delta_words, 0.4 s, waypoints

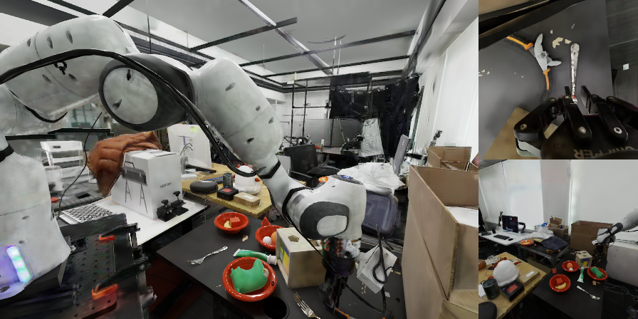R 246 474 420, 1 100 -1, -76 0 -65, 24. Camera 548, 0 20 98, 100 0 0

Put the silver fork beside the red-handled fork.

R left 41 up 66 away 21 tipaway 1 cw 7 tipleft 1 open 1
